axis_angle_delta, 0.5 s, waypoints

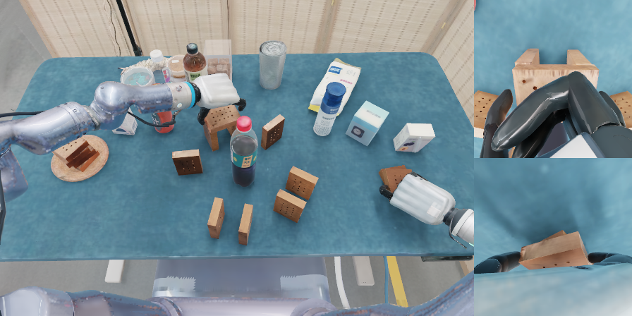R 337 -396 34, 45 -21 -87, 42 91 0, 74, tips -14 85 127, -23 147 140, -27 79 86, -39 82 70, -56 79 65. L 519 65 105, 0 -1 -100, 43 -90 1, 96, tips 13 76 133, 26 159 138, 30 80 88, 41 82 68, 57 79 64. Camera -3 -5 712, 54 3 -84, 3 -100 -2

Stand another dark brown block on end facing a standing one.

right position: 0.1 0.2 1.6; rotation: 0.43 0.32 -0.84 1.5; gripper: 2.9; index: 0.0 0.0 0.0
left position: 0.0 0.0 1.0; rotation: 0.88 0.19 -0.44 0.3; gripper: 10.1; index: 0.0 0.0 0.0
